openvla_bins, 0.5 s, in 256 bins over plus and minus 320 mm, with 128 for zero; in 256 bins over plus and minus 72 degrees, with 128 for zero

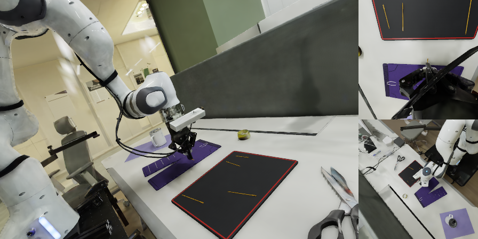R 41 148 740, 36 91 22, -79 42 -44, 0. Camera 353, -37 -91 -20

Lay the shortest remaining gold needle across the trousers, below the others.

121 137 150 128 128 128 0
